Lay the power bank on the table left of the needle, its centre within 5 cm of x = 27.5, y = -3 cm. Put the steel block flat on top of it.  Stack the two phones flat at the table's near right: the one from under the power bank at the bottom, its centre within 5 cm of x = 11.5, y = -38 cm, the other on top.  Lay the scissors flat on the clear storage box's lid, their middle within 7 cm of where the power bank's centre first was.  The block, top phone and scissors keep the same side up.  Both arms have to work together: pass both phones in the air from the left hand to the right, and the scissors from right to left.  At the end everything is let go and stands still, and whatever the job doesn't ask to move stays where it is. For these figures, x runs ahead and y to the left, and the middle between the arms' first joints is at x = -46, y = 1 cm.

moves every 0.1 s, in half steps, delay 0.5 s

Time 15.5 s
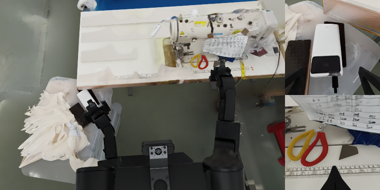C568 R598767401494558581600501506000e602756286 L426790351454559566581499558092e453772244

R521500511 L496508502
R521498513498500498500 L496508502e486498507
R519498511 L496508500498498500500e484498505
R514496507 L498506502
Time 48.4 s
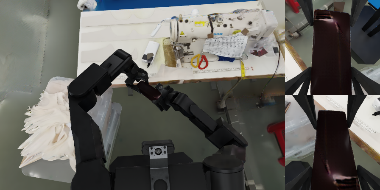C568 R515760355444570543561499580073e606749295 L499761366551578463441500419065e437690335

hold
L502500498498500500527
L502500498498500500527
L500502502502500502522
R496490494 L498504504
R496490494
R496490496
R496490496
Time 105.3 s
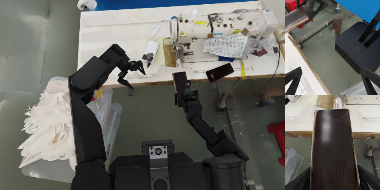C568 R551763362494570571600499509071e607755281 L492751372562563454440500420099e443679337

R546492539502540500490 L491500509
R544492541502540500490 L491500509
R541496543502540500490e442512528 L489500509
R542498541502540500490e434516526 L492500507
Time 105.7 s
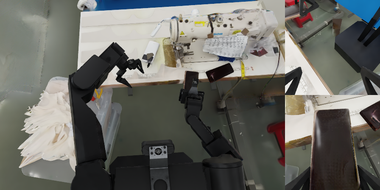C568 R561766364514572569598500481071e602758281 L490749373562563453440500420099e443678337

R538504538500540504490 L494498504
R542500539500540502490 L496498502
R548494541500540498490e433500540
R544496541500540500490e419500541
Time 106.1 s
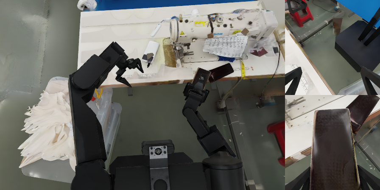C568 R571765370533571563589500454071e595760286 L490749373562564454441500420099e444678337

R534506536500540506490
R540504539498540502490
R548498541500538498490e444472559
R541498545500532498490e442468561
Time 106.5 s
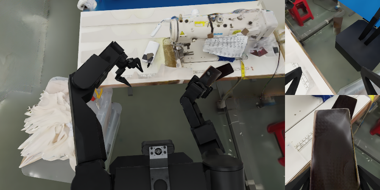C568 R581766376549570551572500431071e585761292 L490749374561565455441500419099e444677337

R517518541498520506490
R519522547496508502490
R520520535
R518514527
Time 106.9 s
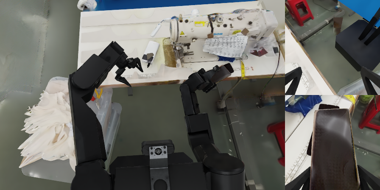C568 R591766382562570535549501413071e573759300 L490749374561565455441500419099e444677337

R515510515
R513504509
R510500507
R506502504
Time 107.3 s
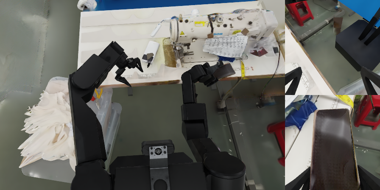C568 R595770390564572527539501408071e567754308 L490749374561565455441500419099e444677337

R506500504
R504500504
R504500502500502500517
R504500502500500500517
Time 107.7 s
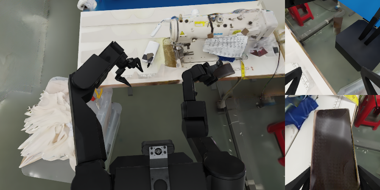C568 R596774392565571527538500408071e567753310 L490749374561565455441500419099e444677337

R502500502498500500515
hold
R502496504
R504494504
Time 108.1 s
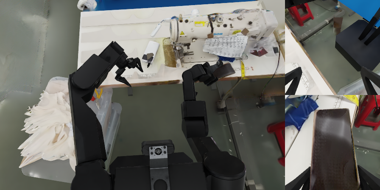C568 R597774392565571527538501408072e567753310 L490749374561565455441500419099e444677337

R504496502
R504498500
R504500498
R500486498
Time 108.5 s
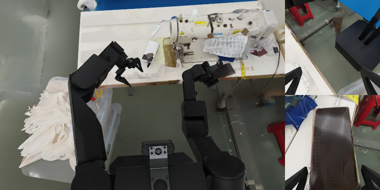C568 R597774392565571526538500407087e567753311 L490749374561565455441500419099e444677337

R494472496
R483448491
R477434489
R482448493508498500500
R483464487506498502500e467514486
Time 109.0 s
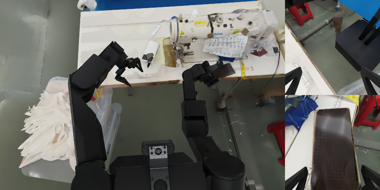C568 R597774392565572526537500407087e567752311 L490749374561565455441500419099e444677337

R479468479e455518481
R468482474503502508500
R467492476
R479496479
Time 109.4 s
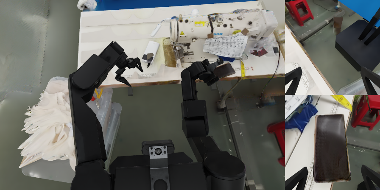C568 R595766390565572525537498407087e567752311 L490749374561565455441500419099e444677337

R485500483e451512481
R483500485e443512482
R471506482501500508500
R479494485
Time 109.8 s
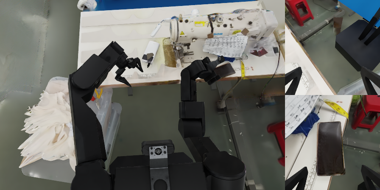C568 R593758388566570526537499407087e562753310 L490749374561565455441500419099e444677337

R487494481
R483498481e461508484
R483504485e461506486
R479510489501500508500
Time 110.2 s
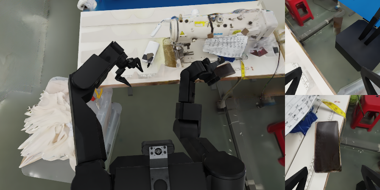C568 R592756386566571526537499407087e557754308 L490749374561565455441500419099e444677337

R488508493
R493506492
R491506491
R493506492
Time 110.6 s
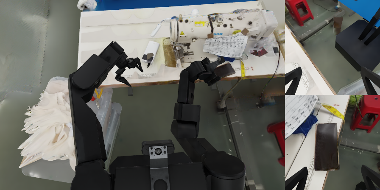C568 R591754385567570526537499407087e554755307 L490749374561565455441500419099e444677337

R490510493
R492510496
R496504498
hold
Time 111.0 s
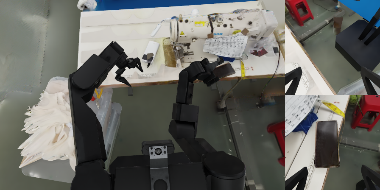C568 R590754384566570527537500407087e552755307 L490749374561565455441500419099e444677337

hold
hold
hold
hold
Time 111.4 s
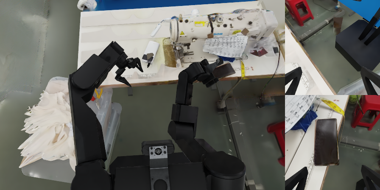C568 R589755383565571527537500407087e551755306 L490749374561565455441500419099e444677337

hold
hold
hold
hold
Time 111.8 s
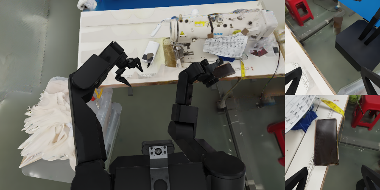C568 R590755383565571527537501407087e551755306 L490749374561565455441500419099e444677337

hold
hold
hold
hold
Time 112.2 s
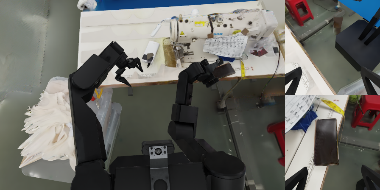C568 R589755383565571527537501407087e551755306 L490749374561565455441500419099e444677337

hold
hold
hold
hold
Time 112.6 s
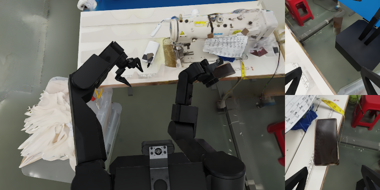C568 R589755383565571527537501407087e551755306 L490749374561565455441500419099e444677337

done
